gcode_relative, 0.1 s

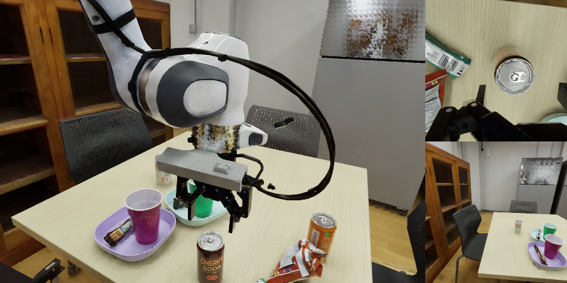R 369 -179 146, -2 3 -100, -1 100 3, 82. Camera -14 -329 481, 87 34 -36, 38 -93 2

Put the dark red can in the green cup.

G91 G1 X0.3 Y0.1 Z-0.4 A0.2 B-0.1 C0.1 S81.6
